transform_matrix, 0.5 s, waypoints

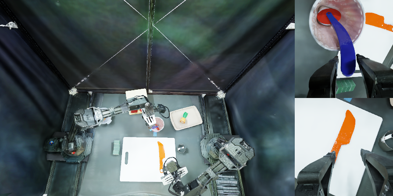R -106 -133 104, 66 26 -71, 44 -90 8, 41. L 121 -12 139, -33 -14 -94, -86 -36 35, 32. Camera -165 8 1134, 44 -1 -90, 2 -100 2
right matrix: 0.613 0.438 0.657 -0.106 0.365 -0.895 0.256 -0.133 0.700 0.083 -0.709 0.104; gripper: 0.041
left matrix: 0.385 -0.864 -0.325 0.121 -0.923 -0.359 -0.140 -0.012 0.004 0.354 -0.935 0.139; gripper: 0.032

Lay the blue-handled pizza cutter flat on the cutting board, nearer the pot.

right matrix: 0.465 0.744 0.480 -0.077 0.637 -0.658 0.402 -0.167 0.615 0.119 -0.779 0.129; gripper: 0.040
left matrix: 0.385 -0.864 -0.325 0.121 -0.923 -0.358 -0.140 -0.012 0.005 0.354 -0.935 0.138; gripper: 0.000
